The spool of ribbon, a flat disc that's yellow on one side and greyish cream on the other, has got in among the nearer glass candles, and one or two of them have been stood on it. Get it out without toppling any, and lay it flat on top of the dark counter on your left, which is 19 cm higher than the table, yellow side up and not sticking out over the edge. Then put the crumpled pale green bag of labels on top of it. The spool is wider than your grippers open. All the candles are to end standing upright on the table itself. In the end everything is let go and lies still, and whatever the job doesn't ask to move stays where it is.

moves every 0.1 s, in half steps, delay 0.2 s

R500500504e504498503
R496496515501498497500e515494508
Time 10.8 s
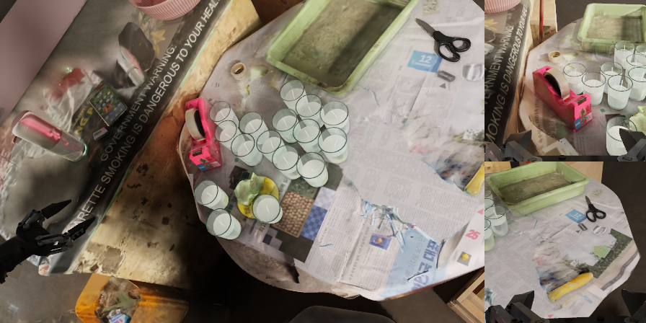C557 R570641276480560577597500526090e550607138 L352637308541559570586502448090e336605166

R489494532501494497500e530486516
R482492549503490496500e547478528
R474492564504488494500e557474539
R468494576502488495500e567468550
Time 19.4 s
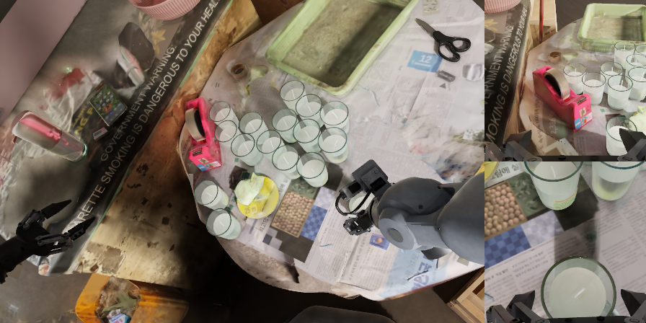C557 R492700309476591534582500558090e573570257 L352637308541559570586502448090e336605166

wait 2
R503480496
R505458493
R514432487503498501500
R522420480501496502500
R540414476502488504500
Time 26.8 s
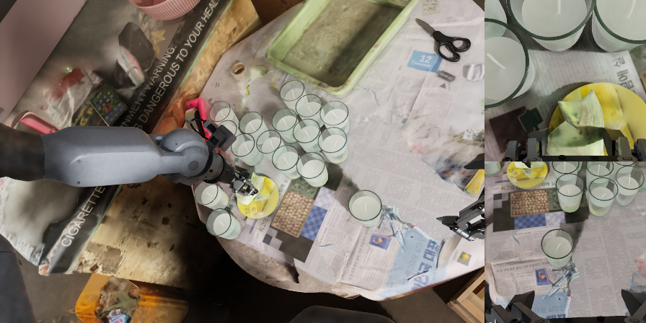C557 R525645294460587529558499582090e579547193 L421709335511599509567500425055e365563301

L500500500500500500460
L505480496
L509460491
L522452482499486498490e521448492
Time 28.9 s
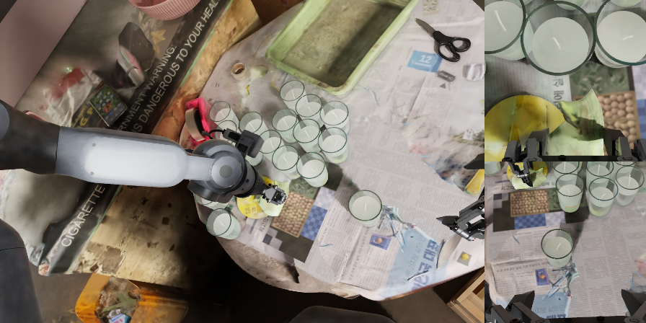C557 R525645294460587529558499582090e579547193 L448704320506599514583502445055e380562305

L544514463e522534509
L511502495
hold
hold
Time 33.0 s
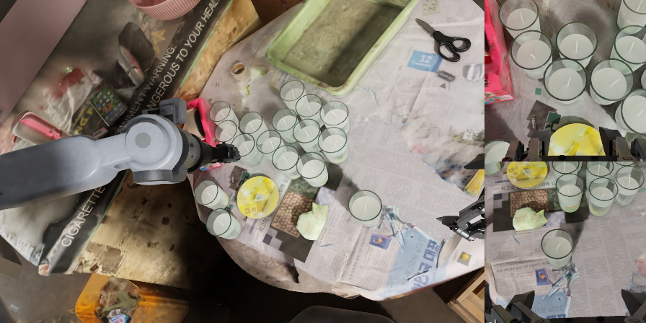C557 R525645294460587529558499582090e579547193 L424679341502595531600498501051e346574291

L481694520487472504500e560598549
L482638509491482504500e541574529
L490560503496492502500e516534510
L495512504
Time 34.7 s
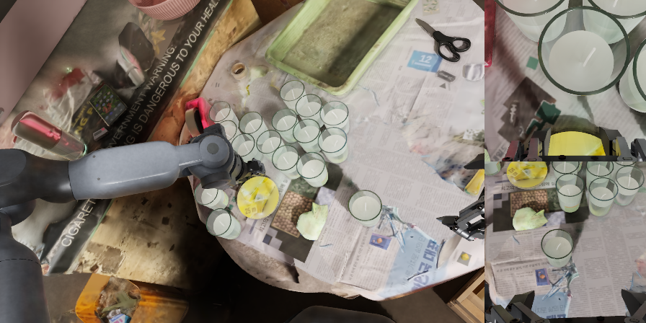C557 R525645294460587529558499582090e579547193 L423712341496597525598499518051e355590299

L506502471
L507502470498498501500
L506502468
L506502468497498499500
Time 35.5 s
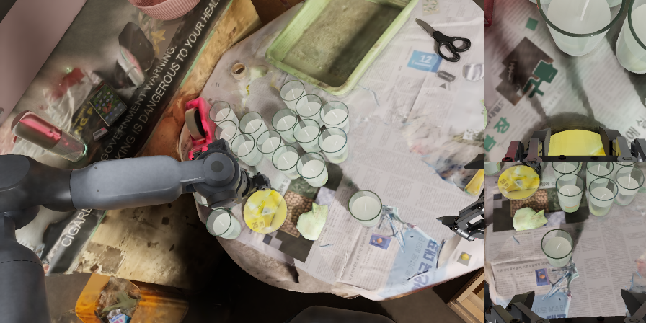C557 R525645294460587529558499582090e579547193 L426712330496597523598499522051e354592298

L505502469498504501500
L506504466496506502500
L505504469
L505502469498504501500
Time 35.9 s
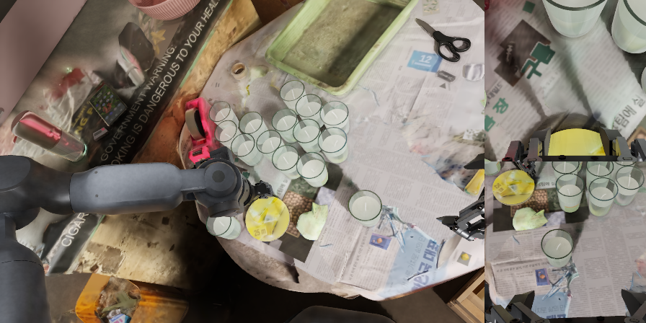C557 R525645294460587529558499582090e579547193 L428712324496597522598499519051e354593298

L505502469497506499500
L505502469
L503502470498504501500
L502504468
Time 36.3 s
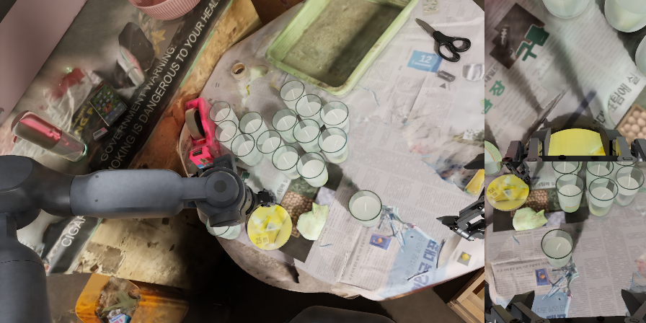C557 R525645294460587529558499582090e579547193 L429712320497598522599499516051e355593298

L502504468498504501500
L504502467498506501500
L502502468
L504502467498504501500
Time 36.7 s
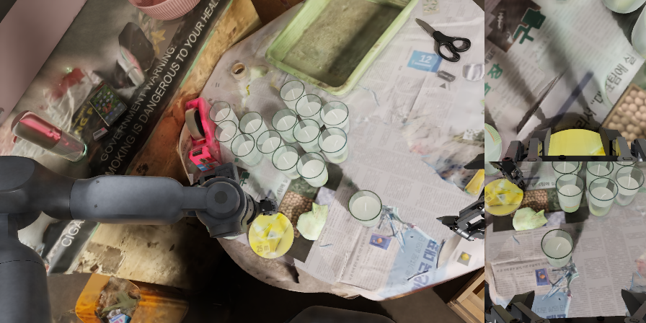C557 R525645294460587529558499582090e579547193 L430712315498598522599499514051e355593298

L501502466496506502500
L502502468498506501500
L502502468
L501502466498504501500
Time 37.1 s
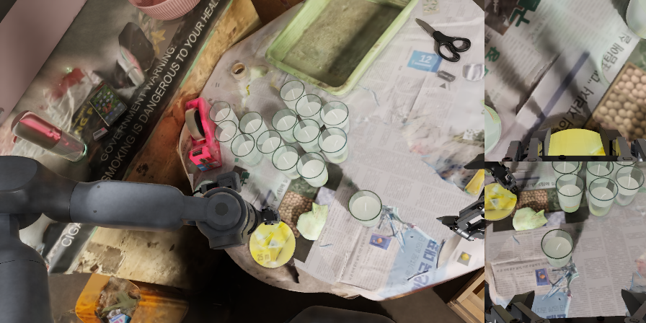C557 R525645294460587529558499582090e579547193 L431712309498598522599499511051e355594299

L501502466496504502500e510492506
L502502468498504501500e511490508
L502500472498506501500
L501500470
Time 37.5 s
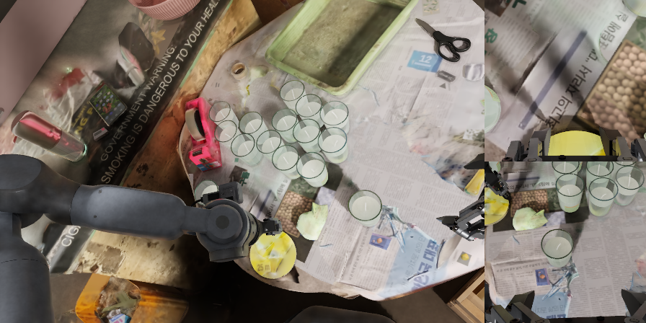C557 R525645294460587529558499582090e579547193 L432712303499598521600500509051e357594299

L501500470
L500500469498504501500
L499502467
L500502469
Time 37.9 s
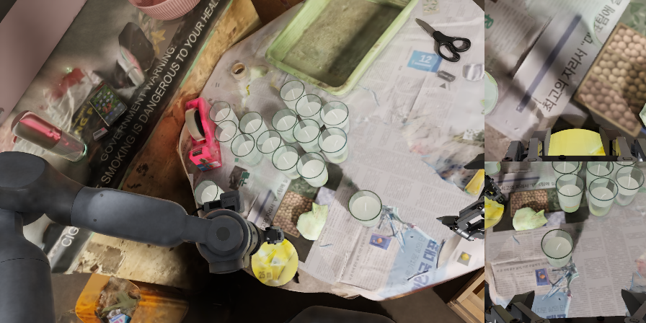C557 R525645294460587529558499582090e579547193 L433712298499598520600500506051e358594300

L499502467e512494507
L498502465498504501500e512492507
L494478478
L494454492
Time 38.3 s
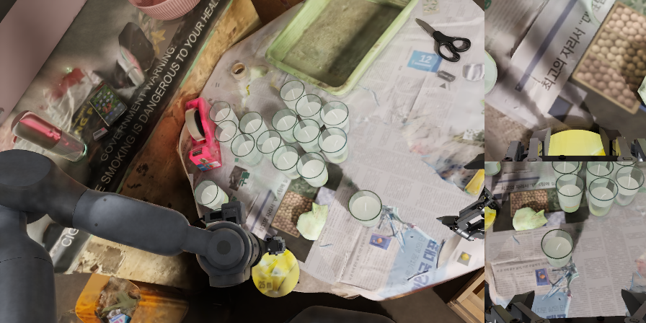C557 R525645294460587529558499582090e579547193 L433712292499598519600500504051e358593300

L490456498504506489500
L487466497506512477500
L471476485505514473500
L471476485506516472500
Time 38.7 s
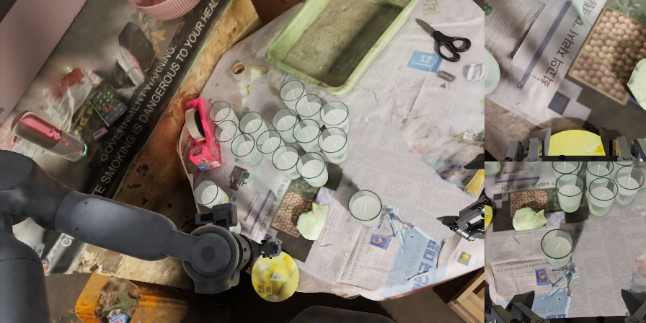C557 R525645294460587529558499582090e579547193 L432705292509597522600491499051e350588294

L467478483508516471500
L467478483507516470500
L464478482506516471500
L465478488507516470500
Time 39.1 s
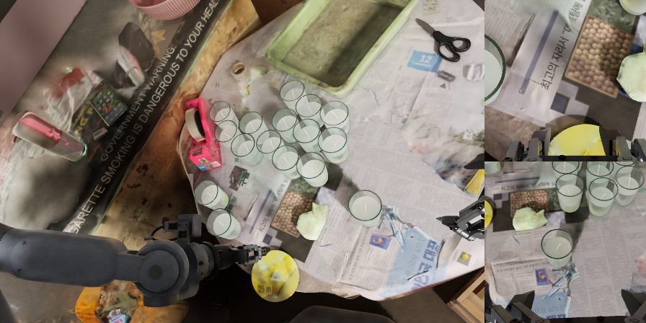C557 R525645294460587529558499582090e579547193 L428700290534591525594469484051e328585270

L466478490507514470500
L465480493507512470500
L467480496507512470500
L465482497508514471500
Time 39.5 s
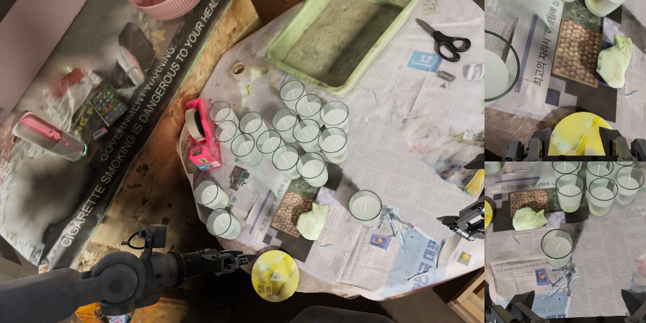C557 R525645294460587529558499582090e579547193 L423694287558578524581450468051e313586236

L475490503505506484500
L484504503
hold
hold
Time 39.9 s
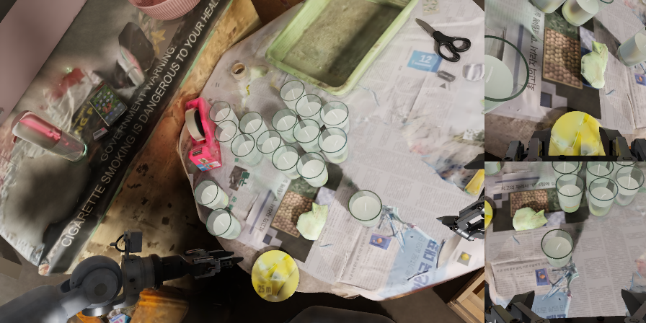C557 R525645294460587529558499582090e579547193 L419692286569569523572442461051e312590217

L494502501499496498500e502502490
L478508506497488495500e504510467
L456520510495478489500e508520438
L439530512496468482500e516532414
L429540506495458476500e528544395
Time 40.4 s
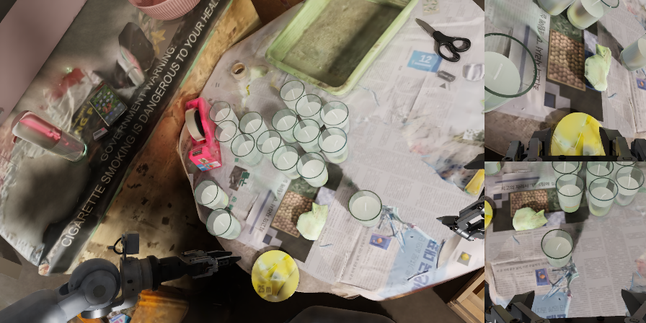C557 R525645294460587529558499582090e579547193 L414694288570565529571436470051e314593207

L433550491494454470500e542558381
L446556477494452465500e558572378
L470560466496452460500e575584381
L502558454498454454500e591592391
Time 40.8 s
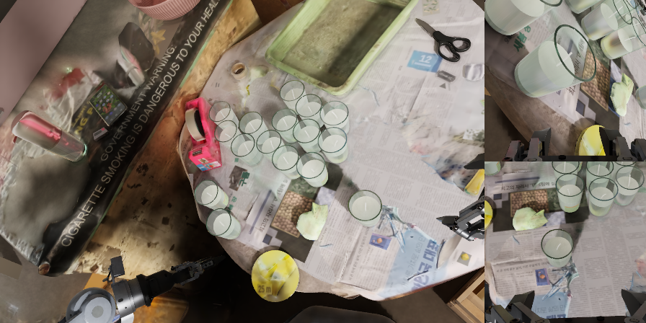C557 R525645294460587529558499582090e579547193 L403701286571552547562422491051e322603189

L535556449499458452500e605594406
L567546449501462453500e611592423
L590532456504468454500e611586441
L602520463504476458500e607576459
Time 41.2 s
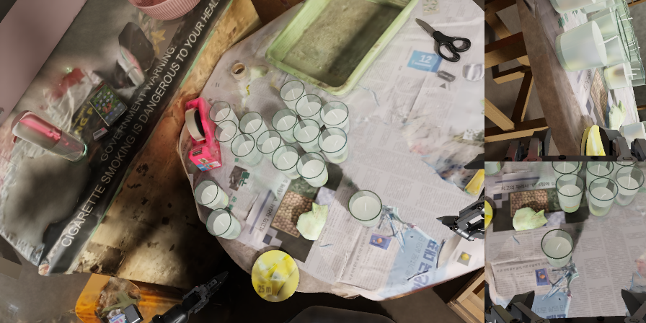C557 R525645294460587529558499582090e579547193 L411711276566524571529404505051e344622168

L597510475505480464500e592562475
L580500485504486471500e571546485
L552500492503492483500e544528494
L521500498502498495500e517512498
